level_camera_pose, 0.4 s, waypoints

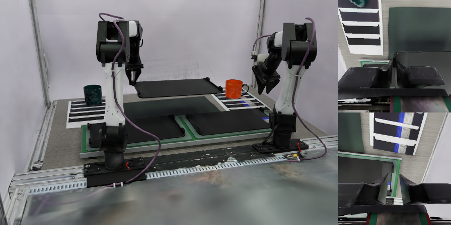R 420 434 1335, -17 86 49, 94 -1 34, 35. L -159 381 1310, -13 86 49, 96 -1 27, 10. Camera 565, 0 38 93, 100 0 0
R605608584483586549594499534035 L460595577487586549596499527010

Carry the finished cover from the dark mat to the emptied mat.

R604608588479589540580492559061 L457600601490586551597497524000
